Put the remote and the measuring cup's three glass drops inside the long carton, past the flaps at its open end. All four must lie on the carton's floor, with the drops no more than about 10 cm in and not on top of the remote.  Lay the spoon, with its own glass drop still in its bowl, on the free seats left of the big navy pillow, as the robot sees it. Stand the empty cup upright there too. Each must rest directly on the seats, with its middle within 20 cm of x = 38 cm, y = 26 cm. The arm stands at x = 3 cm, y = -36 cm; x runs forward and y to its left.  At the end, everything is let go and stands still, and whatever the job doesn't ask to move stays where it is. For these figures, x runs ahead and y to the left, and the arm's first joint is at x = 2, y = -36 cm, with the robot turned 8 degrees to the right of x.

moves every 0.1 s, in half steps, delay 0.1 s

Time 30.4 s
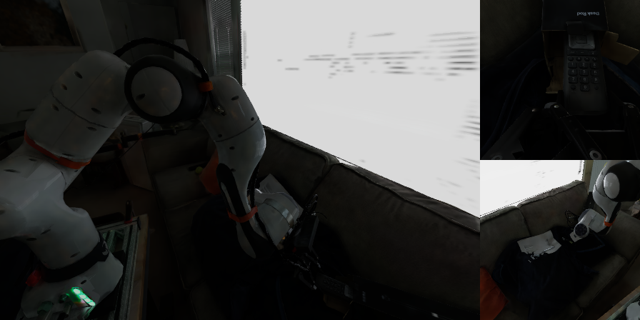C527 R560656339564568464452499412052e465514348

R536516477495500487490
R534520478495500485490
R528520477493500486490
R524522477493498486490
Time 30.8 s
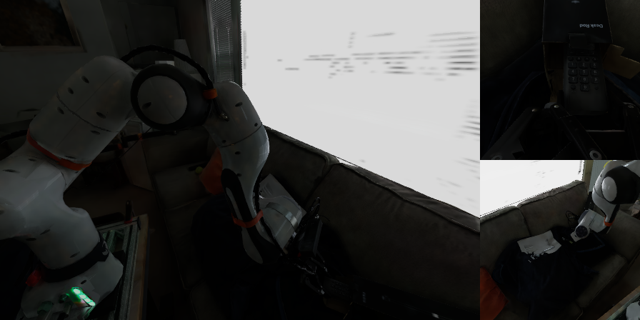C527 R565656336568563463453499412052e467517348

R513522478496498488490
R503520479499496494490
R499512485
R496506484
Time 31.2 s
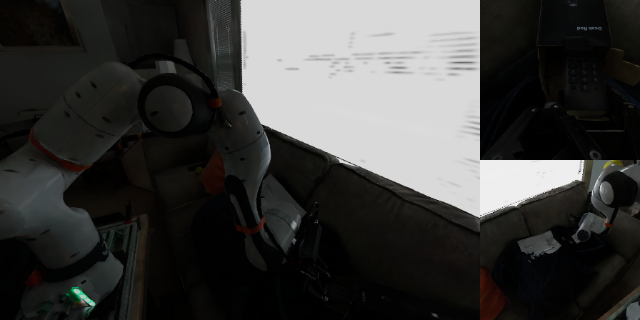C527 R567659333572559463456498410052e468520348

R494504483501498497490
R494504483
R490504480
R486506476501500497490
